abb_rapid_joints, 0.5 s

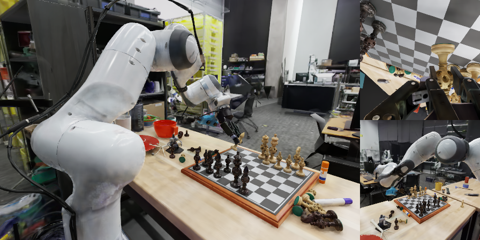R joints 19 37 0 -83 -38 90 108, 622 43 95, -18 -71 -68, 94 7 -33, 26. Camera -99 -388 398, 64 72 -25, 75 -66 0
MoveAbsJ [19.3,37.0,-0.2,-82.5,-38.2,90.1,107.7], vmax, fine, tool0;
g_MoveTo 26.2;

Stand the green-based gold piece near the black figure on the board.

MoveAbsJ [22.2,56.8,-1.6,-57.0,-56.5,77.8,123.9], vmax, fine, tool0;
g_MoveTo 0.0;
